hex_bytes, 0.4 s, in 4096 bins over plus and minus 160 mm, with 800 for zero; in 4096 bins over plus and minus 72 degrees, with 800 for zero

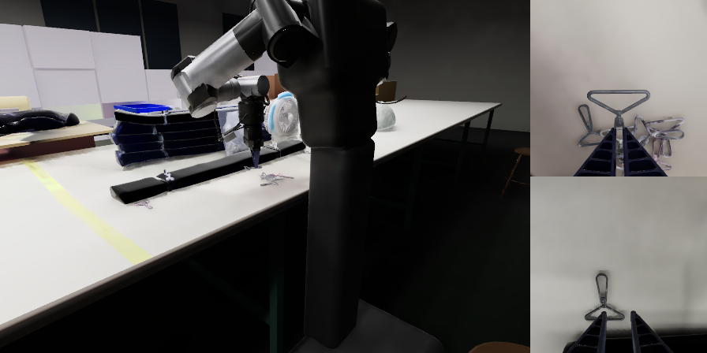R 225 311 1469, 0 100 -1, -68 0 -73, 22. L -39 305 1058, 1 100 0, -26 0 97, 8. Camera 372, 0 31 95, 100 1 0

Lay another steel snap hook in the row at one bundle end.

7FD80A802800800800C8D7F87FC7F87FE7FD806FFF
